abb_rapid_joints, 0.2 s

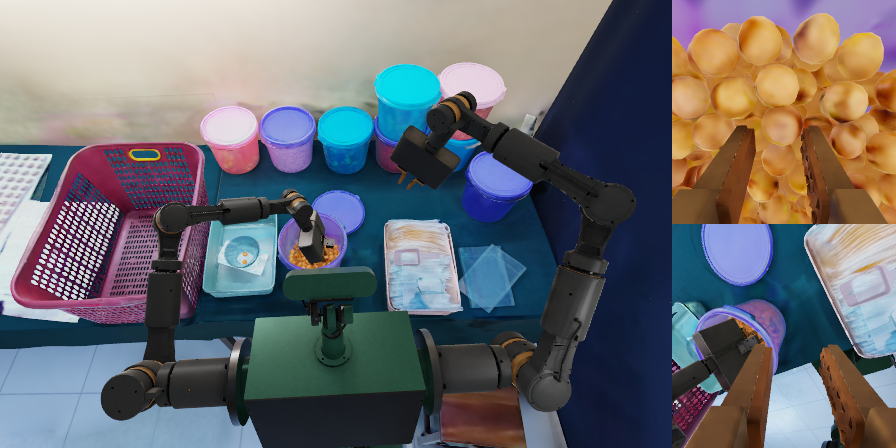R joints 61 76 146 68 143 -76 -105, 455 -209 403, 10 25 -96, -57 -78 -26, 20. L joints -42 94 32 -78 -143 56 37, 418 21 87, -16 -29 -94, -98 11 14, 19. Camera -149 -7 1153, 54 -2 -84, -5 -100 -1
T_ROB_R: MoveAbsJ [60.7,75.7,146.0,68.4,143.3,-76.0,-104.5], vmax, fine, tool0;
T_ROB_R: g_MoveTo 19.5;
T_ROB_L: MoveAbsJ [-42.2,93.9,31.5,-78.1,-142.9,55.7,36.9], vmax, fine, tool0;
T_ROB_L: g_MoveTo 19.4;

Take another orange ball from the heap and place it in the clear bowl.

T_ROB_R: MoveAbsJ [60.5,75.9,146.0,68.7,143.3,-75.9,-104.6], vmax, fine, tool0;
T_ROB_R: g_MoveTo 19.7;
T_ROB_L: MoveAbsJ [-42.2,94.2,31.5,-77.8,-143.1,55.5,36.4], vmax, fine, tool0;
T_ROB_L: g_MoveTo 19.1;
